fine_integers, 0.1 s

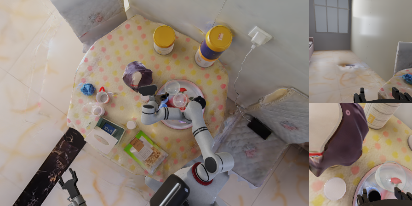R 388 -345 144, 8 -40 -91, -65 -72 26, 63. L 515 320 213, 92 -28 -28, -28 -96 5, 63. Camera 305 -203 1534, 6 -6 -100, -78 -63 -1
38777,-34541,14438,25998,-9391,3065,6265,51506,31969,21334,23432,-2861,17398,6280

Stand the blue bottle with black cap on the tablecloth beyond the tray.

38077,-33369,14150,25599,-10002,2970,6280,51506,31969,21334,23432,-2861,17398,6280
